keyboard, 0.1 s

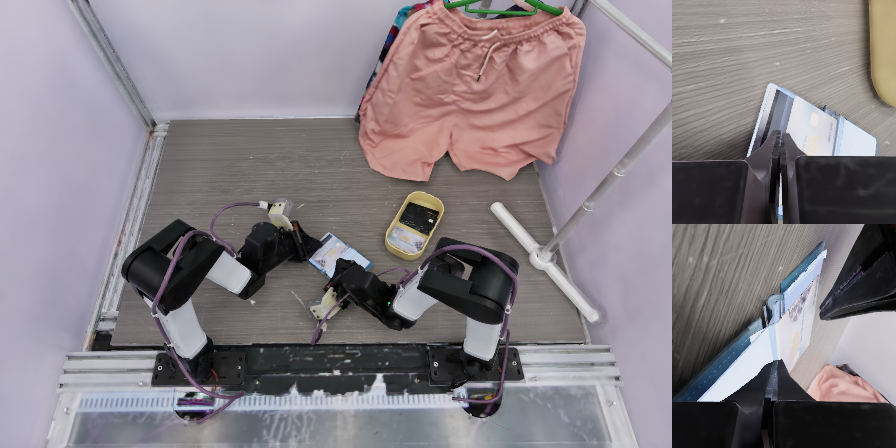R -8 934 420, -59 53 60, -39 -85 37, 0. L -65 921 474, 62 39 69, 74 -59 -33, 0. Camera 949, -1 87 50, 100 2 0

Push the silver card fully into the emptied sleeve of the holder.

R> a1 w1
